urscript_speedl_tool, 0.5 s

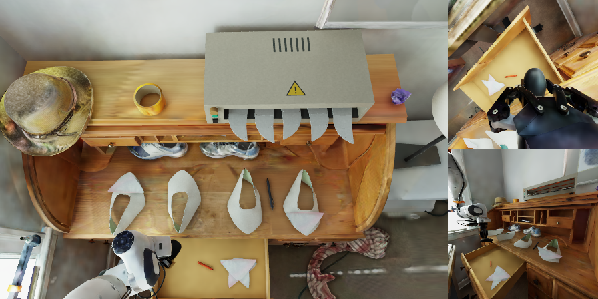R -258 1253 17, 17 98 -11, -77 20 60, 60. Camera 1435, -2 94 34, 100 2 0

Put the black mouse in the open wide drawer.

speedl(in_tool([0.026, -0.059, 0.122, -0.15, -0.05, 0.53]), a=5)
rq_move(200)
